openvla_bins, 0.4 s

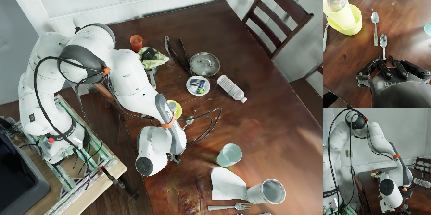R 57 215 1072, 34 2 94, 76 59 -29, 34. Camera 1066, 2 -46 -89

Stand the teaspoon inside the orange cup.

127 128 128 128 129 129 1
